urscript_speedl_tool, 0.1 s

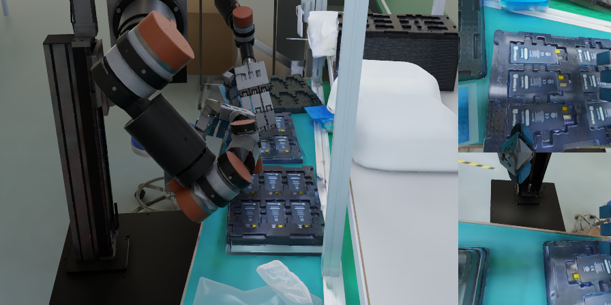R -63 804 1559, -35 92 -21, -45 -36 -82, 137, tips -102 -35 149, -160 -196 130, -133 -216 127, -102 -232 126. L 64 822 1800, 20 95 24, 57 9 -82, 139, tips -105 38 147, -153 199 130, -125 218 128, -91 228 130. Base. Camera 872, 0 47 88, 100 0 0

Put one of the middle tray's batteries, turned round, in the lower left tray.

speedl(in_tool([0.004, -0.004, 0.010, 0.00, 0.00, 0.00]), a=5) # right
rq_move(5) # right
set_thumb([0.000, 0.000, 0.000]) # right
set_index([0.000, 0.000, 0.000]) # right
set_middle([0.000, 0.000, 0.000]) # right
set_ring([0.000, 0.000, 0.000]) # right
speedl(in_tool([-0.008, 0.000, 0.016, 0.00, 0.00, 0.00]), a=5) # left
rq_move(6) # left
set_thumb([0.000, 0.000, 0.000]) # left
set_index([0.000, 0.000, 0.000]) # left
set_middle([0.000, 0.000, 0.000]) # left
set_ring([0.000, 0.000, 0.000]) # left
set_base([0.000, 0.000, 0.00])
